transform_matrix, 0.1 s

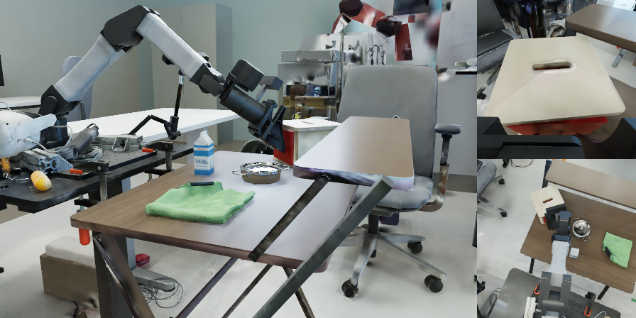R 567 227 50, 62 57 -54, 67 -74 -1, 55. Camera 938 -738 250, -44 87 -22, 89 45 0
matrix: 0.403 0.675 0.618 0.567 0.362 -0.738 0.569 0.227 0.840 -0.006 -0.542 0.050; gripper: 0.055

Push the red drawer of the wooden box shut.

matrix: 0.385 0.675 0.629 0.575 0.346 -0.737 0.580 0.234 0.856 -0.006 -0.518 0.065; gripper: 0.054
